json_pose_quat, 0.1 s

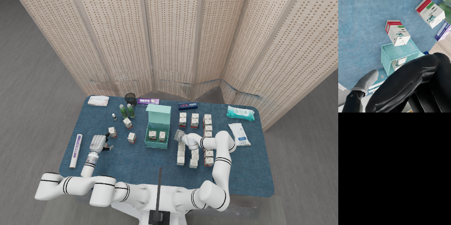R 401 -131 71, -26 -51 -82, 47 68 -57, 56, tips -23 90 129, -32 141 135, -30 88 80, -45 93 66, -61 88 57. L 314 353 212, 40 -59 -70, 90 11 42, 53, tips -4 84 134, 11 133 144, 18 90 83, 33 90 74, 51 91 69. Camera -86 -44 1317, 50 4 -86, 7 -100 0
{"right": {"position": [0.401, -0.131, 0.071], "rotation": [0.055, -0.274, -0.914, 0.293], "gripper": 0.056, "thumb": [-0.023, 0.090, 0.129], "index": [-0.032, 0.141, 0.135], "middle": [-0.030, 0.088, 0.080], "ring": [-0.045, 0.093, 0.066], "little": [-0.061, 0.088, 0.057]}, "left": {"position": [0.314, 0.353, 0.212], "rotation": [0.379, 0.664, 0.641, -0.064], "gripper": 0.053, "thumb": [-0.004, 0.084, 0.134], "index": [0.011, 0.133, 0.144], "middle": [0.018, 0.090, 0.083], "ring": [0.033, 0.090, 0.074], "little": [0.051, 0.091, 0.069]}}

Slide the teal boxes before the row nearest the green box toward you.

{"right": {"position": [0.371, -0.132, 0.071], "rotation": [0.053, -0.272, -0.914, 0.295]}, "left": {"gripper": 0.057, "thumb": [-0.004, 0.084, 0.133], "index": [0.011, 0.132, 0.144]}}
